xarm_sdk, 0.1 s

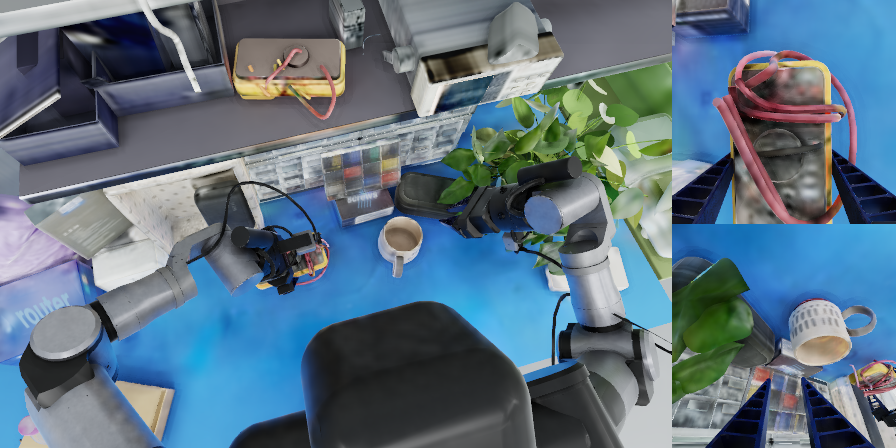R 394 -309 167, 36 30 -88, -64 77 1, 32. L 421 48 63, 20 -39 -90, -98 -9 -18, 86. Camera 88 27 1021, 38 -10 -92, -26 -97 0
right.set_servo_cartesian([394.3, -309.2, 167.1, 179.6, 27.9, -140.5])
right.set_gripper_position(261)
left.set_servo_cartesian([421.1, 48.4, 63.2, -168.8, -23.6, -89.5])
left.set_gripper_position(708)

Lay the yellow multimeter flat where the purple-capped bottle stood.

right.set_servo_cartesian([394.4, -309.1, 167.1, 179.6, 27.9, -140.5])
left.set_servo_cartesian([387.8, 67.7, 61.0, -169.3, -23.7, -89.9])
left.set_gripper_position(531)
